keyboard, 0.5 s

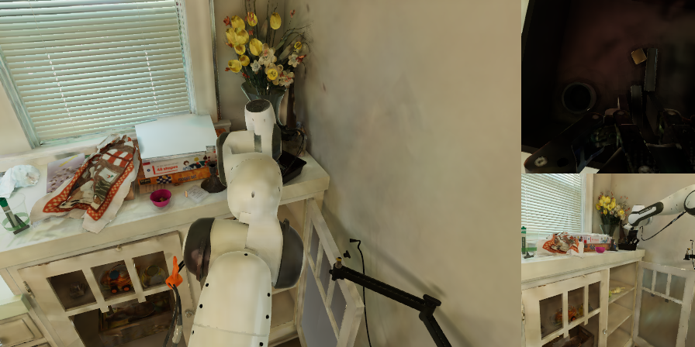R 37 695 973, 13 93 34, 82 10 -57, 24. Camera 718, 0 58 82, 100 0 0

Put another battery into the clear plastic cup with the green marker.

> f1 x24
